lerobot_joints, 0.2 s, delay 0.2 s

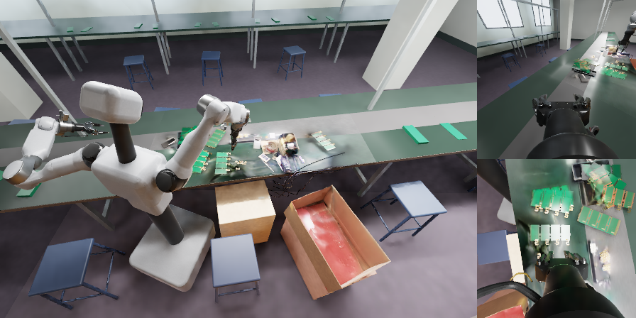R joints -104 -69 32 84 62 22 -53, 501 -284 113, -5 13 -99, 93 36 0, 35. L joints 135 -38 -112 -94 -50 18 70, 298 568 188, 72 -40 -57, -49 -87 -1, 88. Camera -377 -656 1115, 61 23 -76, 35 -94 0
{"right_j1.pos": -103.8, "right_j2.pos": -69.2, "right_j3.pos": 32.5, "right_j4.pos": 83.7, "right_j5.pos": 62.3, "right_j6.pos": 21.9, "right_j7.pos": -53.1, "right_grip.pos": 40, "left_j1.pos": 135.4, "left_j2.pos": -38.0, "left_j3.pos": -111.8, "left_j4.pos": -93.5, "left_j5.pos": -49.6, "left_j6.pos": 18.0, "left_j7.pos": 69.6, "left_grip.pos": 100}

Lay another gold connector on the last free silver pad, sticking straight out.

{"done": true}
